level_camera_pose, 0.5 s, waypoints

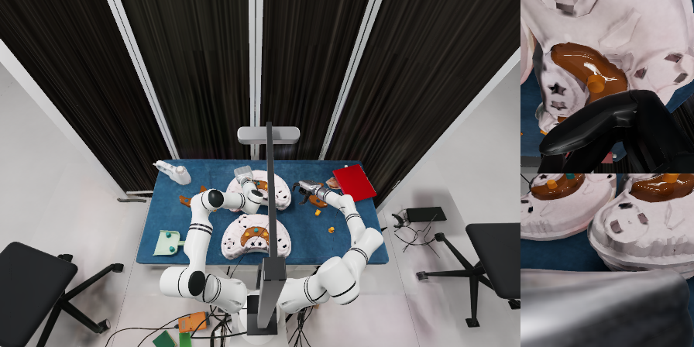R 214 1211 684, -64 72 -27, -36 3 93, 74, tips -19 82 133, -29 142 144, -35 81 101, -52 80 94, -58 82 63. L -23 1136 726, 42 90 14, -27 -3 96, 23, tips 8 93 121, 24 113 144, 29 81 93, 42 77 76, 60 72 74. Camera 1278, 2 83 56, 100 -2 0
R554803421436572473464503593074t500500500i500500500m500500500r500500500l500500500 L494784431542590514473497596023t500500500i500500500m500500500r500500500l500500500

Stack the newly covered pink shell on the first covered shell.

R554803421436572473464503593080t500501499i500499500 L476786424554584502494502600053t502495507i500511503
